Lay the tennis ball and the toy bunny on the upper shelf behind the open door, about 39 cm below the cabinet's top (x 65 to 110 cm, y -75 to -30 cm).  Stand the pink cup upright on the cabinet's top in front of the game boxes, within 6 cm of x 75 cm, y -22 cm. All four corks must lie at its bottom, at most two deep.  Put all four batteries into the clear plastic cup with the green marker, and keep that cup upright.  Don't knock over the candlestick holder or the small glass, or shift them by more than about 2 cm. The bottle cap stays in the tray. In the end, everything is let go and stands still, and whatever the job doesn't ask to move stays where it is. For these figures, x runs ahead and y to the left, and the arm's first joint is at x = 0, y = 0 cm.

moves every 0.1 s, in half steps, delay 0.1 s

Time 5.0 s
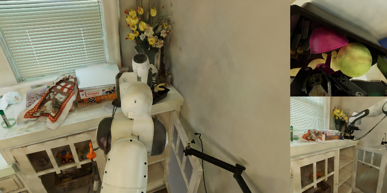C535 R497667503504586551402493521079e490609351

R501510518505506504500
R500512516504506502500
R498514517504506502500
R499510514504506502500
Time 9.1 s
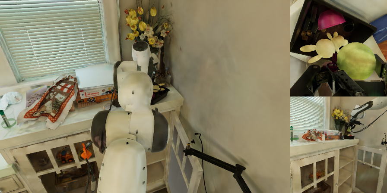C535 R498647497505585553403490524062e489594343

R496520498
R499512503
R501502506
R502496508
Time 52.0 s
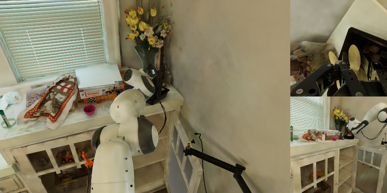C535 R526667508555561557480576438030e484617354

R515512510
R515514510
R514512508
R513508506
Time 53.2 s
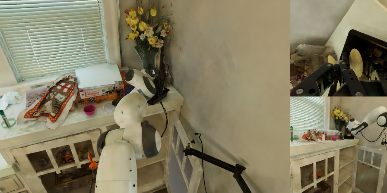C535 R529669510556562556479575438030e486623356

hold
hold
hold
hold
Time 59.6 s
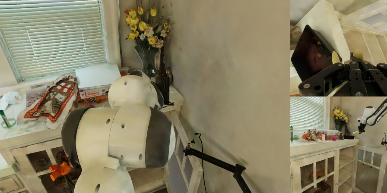C535 R516659457530577557496560420004e487569315

R499562475504496507496
R504568486504500507496
R505574497506502506496
R505588504506502506496
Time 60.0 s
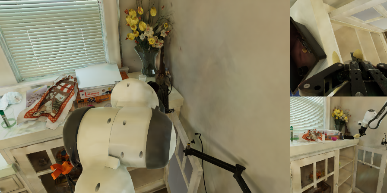C535 R514669452527578556499559419004e487570316

R502574508507504508496
R502578511507504508496
R500580512507504505496
R501588513507502505497
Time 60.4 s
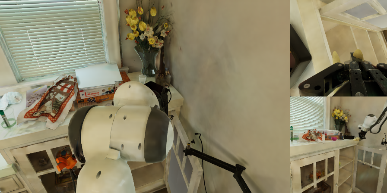C535 R514681451527578556499559419004e486573322

R502570515507504505497
R502574520507502505497
R502576524507502505497
R502584524506502503497
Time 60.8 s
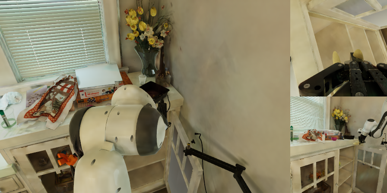C535 R513693450526579556499558419004e482578329

R503568526506502503497
R502570527508502502497
R503574529508502502497
R503582526508502502497
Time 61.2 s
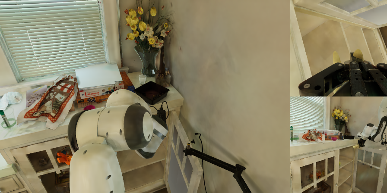C535 R512705449525579556499558418004e476586336

R503566529508502502497
R503568529508502502497
R504572530508502502497
R503578529510500501497
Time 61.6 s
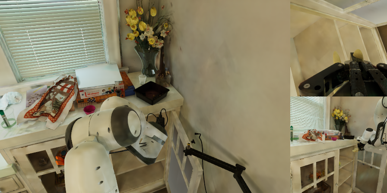C535 R511718449525580555499557418003e469596343

R503560529510500501497
R502566531510500501497
R501568534510500501497
R501576534511500503497
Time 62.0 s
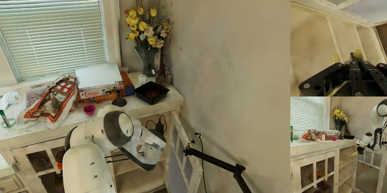C535 R511730449525580555499557418003e465607348

R503558533511500503497
R500560539513500502497
R495562547513502499497
R490570554515502498497
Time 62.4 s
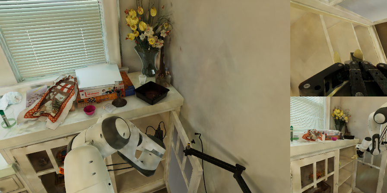C535 R511742450525580555498557418003e462618352

R490554550513500499497e484590516
R486554564516500500497e487596514
R484550576518500499497
R482552589521500497497
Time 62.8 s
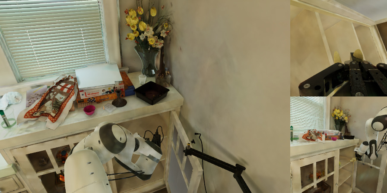C535 R508752454527578557497560420003e459630353

R486540575519498496497
R482534585518500494497
R480522597520500491497
R479514614522502490497
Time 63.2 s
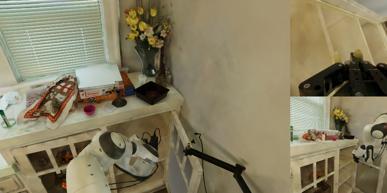C535 R506759462528574561497564424003e458641354

R480506597520502491497
R474508598521502492497
R473508601521502492497
R471506605524502493497
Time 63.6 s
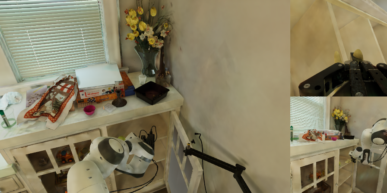C535 R504761474533568565498569428003e458651353

R467512598522502494497
R467516586520500498497
R466520573516498500497
R470518564514498501497
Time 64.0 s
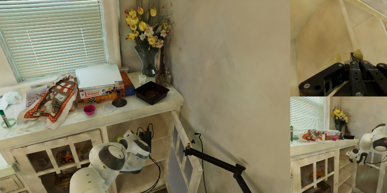C535 R501762484538563568499573432003e461661352

R477512553513496502497
R478510545513496502497
R478510538510496501497
R483506538510496501497
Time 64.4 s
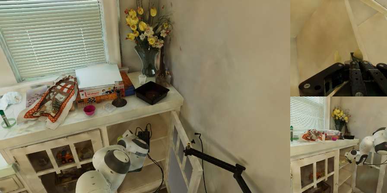C535 R500766487538561569500575434003e467666352

R482506536508496502497
R478510534507496505497
R476512530507498505497
R477506525508498507497
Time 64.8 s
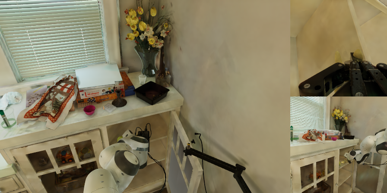C535 R500767490539561569501575434003e474668353

R478498522508498507497
R479498515507498505497
R478500510506498503497
R479504508505498504497
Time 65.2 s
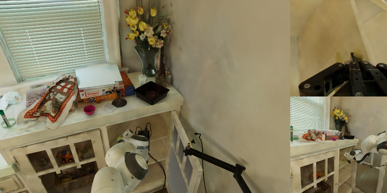C535 R500766492538560570501576435003e479670352

R481506507505498504497
R484504505
R490502503
R495500503
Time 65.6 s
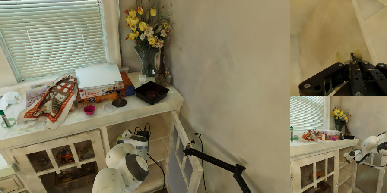C535 R497767493537559571499577436003e480671352

hold
hold
R504508495
R505512493
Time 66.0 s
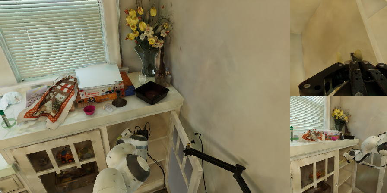C535 R497766494536559572499578437003e481671352

R502512492
R502512492
R500512493
R500510493
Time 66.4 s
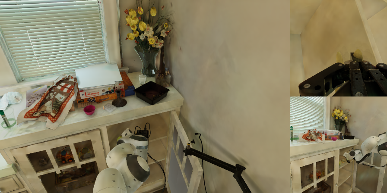C535 R497766493537559572500578437003e481671352

R500506496
R500506496
R498504497
hold
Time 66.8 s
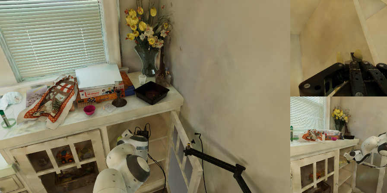C535 R498767493537559572500577437003e481672351

hold
hold
R498496501
R498496501
R499496503500500500538
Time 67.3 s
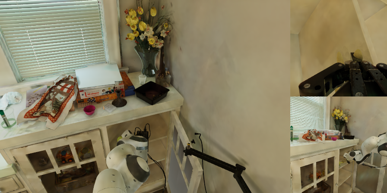C535 R498768493537559572500577437003e481672351

R499496503500500500538
R499496503500500500534
R500492504500500500525
R501488506500500500516
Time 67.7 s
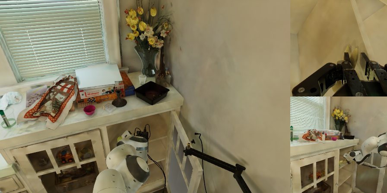C535 R497769492537559572500577436033e481672351

R500486507501500502507
R500486507
R500486507
R501488506
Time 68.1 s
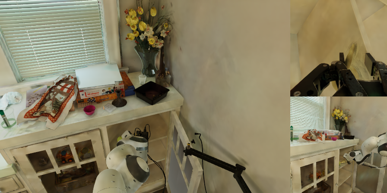C535 R497768492537559572500577436041e481672351

R500492504
hold
hold
R502504496
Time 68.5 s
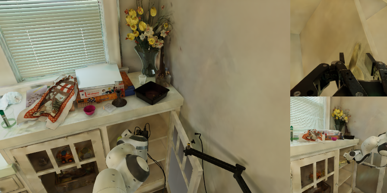C535 R497767493537559572500578437041e480671352

R500500488
R496496481
R494488474
R492480467
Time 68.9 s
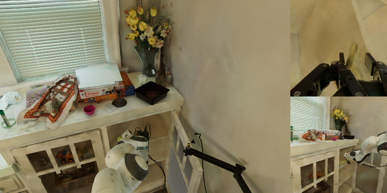C535 R497768491535560572500577436041e477669352

R496476458
R501474451499502498500
R510474438496500500500e408458493
R519474429491498501500e411474487
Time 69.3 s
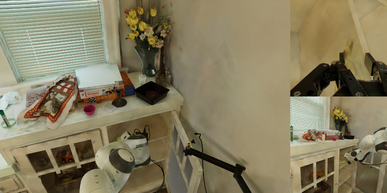C535 R495766485534560572501577436041e466665352

R530474417488496503500
R537474409484496505500
R539474403482494506500
R537474404482492506500
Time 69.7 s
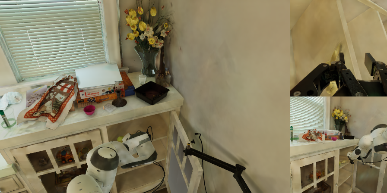C535 R499763473529567568501571429041e457662350

R529478423487492501500
R532454424483488498500e471424505
R530430420480482498500e497350523
R521390430477478497500e514300529
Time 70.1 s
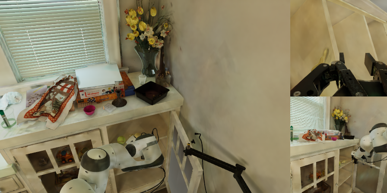C535 R505760462526573563504565424041e452656350

R511354440476474498500e532268523
R498326462477474497500
R491360480486482499500
R490362494489484497500
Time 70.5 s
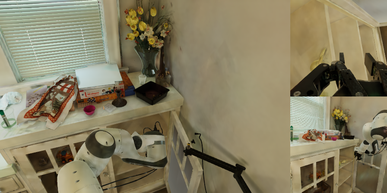C535 R508740455520579558515556418041e456633352

R496370498489482493500e586322477
R504362502487482486500e585346476
R509334516491482489500
R519356528499490491500
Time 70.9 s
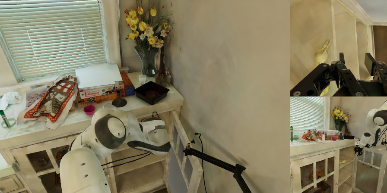C535 R505725452517584552526547416041e462613350

R522358534500490488500
R517372525495488487500e525472492
R514368520488484484500e555462491
R514346524490484483500
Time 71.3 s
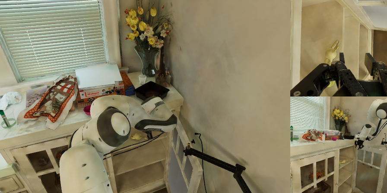C535 R506706453517585550535542417041e467604347

R519320533502480483500e607426472
R527384538502494492500e594464491
R535362540511492491500e574454480
R534390538513496495500
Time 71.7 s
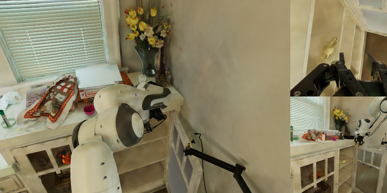C535 R505693453517586549545537419041e474597345

R531426528510500497500
R525466515506504499500
R520490511502506499500
R518498510502506499500
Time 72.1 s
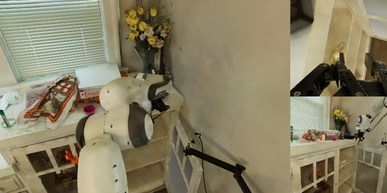C535 R506684455516584552547540421041e478594343

R520496511502506499500
R520496511502506499500
R516496512
R510498508
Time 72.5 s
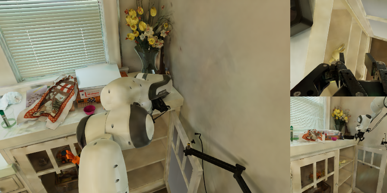C535 R508683456518583553545541420041e479594343

R505502504
hold
R501502497
R501502495
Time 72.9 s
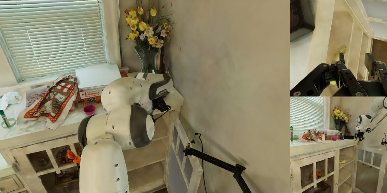C535 R508684458518583553544541421041e479595344

R502500492
R502498492
R502498492
R502498492
R502500492
R502500492
R502500492
R502500492
R502500492
R502500492
R502500492
R502500492
R502500492
R502498492e498496497
R498494492500496500500e504488491
R494488494503492501500e510478485
R490478494506486503500e520464475
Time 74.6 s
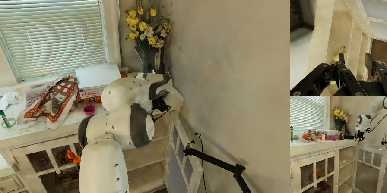C535 R508684457518583553545541420040e480594343

R486466499512480505500e529450462
R484452505520476507500e538436450
R476436514530476508500e541426439
R466418525538478510500e541418427
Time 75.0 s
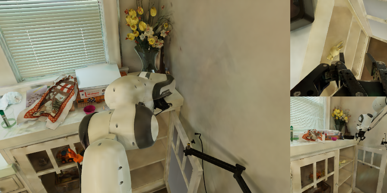C535 R507680453512584553555539426040e483589339

R462406529545480506500e538416415
R463396528548482502500e534414408
R467390524549486497500e528416401
R477388516548490491500e521420397
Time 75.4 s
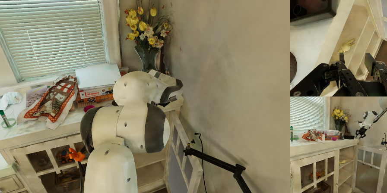C535 R501669453501577564566548442040e488580330

R490390506544496484500e515426394
R500396500542502480500e507432396
R505404497538506478500e503440401
R511416496534508478500e499450408
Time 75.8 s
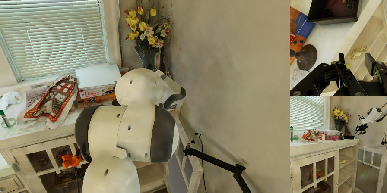C535 R496656451499567574576549457040e490571318

R523430491527512479500e498460420
R530444496523516484500e497468435
R534458503521520488500e497478451
R535468512518522494500e498486469
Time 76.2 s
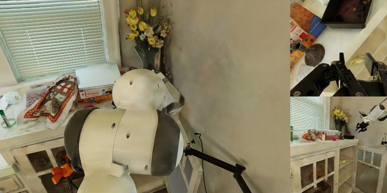C535 R495649448501562579583544465040e489567310

R535478517515522498500
R535480524514522501500
R536482525514522501500
R535480528514522501500
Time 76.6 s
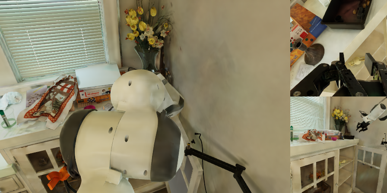C535 R495648446502561579583543465040e489565307

R535480528514522501500
R531480526513520502500
R525482523511518503500
R520484518509514504500
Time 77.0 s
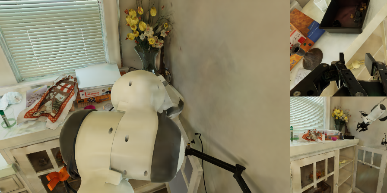C535 R497647448507558581582543462040e489565307

R514488513506510503500
R507492508504506502500
R501494506
R498498504
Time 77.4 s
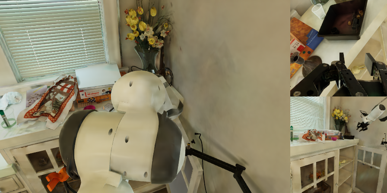C535 R499646450510556582580545460040e489565306

hold
hold
hold
R499498505e499502503
